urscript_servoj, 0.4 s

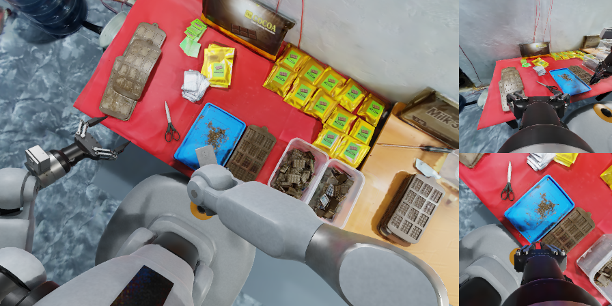R joints 39 79 -101 112 147 -28 42, 321 6 40, 4 3 -100, 73 -68 1, 15. L joints 115 -80 -74 -136 -14 34 46, 296 330 122, 78 -22 -59, -27 -96 0, 102. Camera 355 -19 895, 6 3 -100, 50 -87 0
servoj([0.6799, 1.3719, -1.7615, 1.9630, 2.5705, -0.4883, 0.7334]) # right
rq_move(218) # right
servoj([2.0083, -1.3946, -1.2927, -2.3675, -0.2365, 0.5935, 0.7956]) # left
rq_move(0) # left

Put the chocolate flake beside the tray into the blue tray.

servoj([0.6300, 1.4069, -1.7274, 1.8937, 2.5785, -0.5109, 0.7479]) # right
rq_move(223) # right
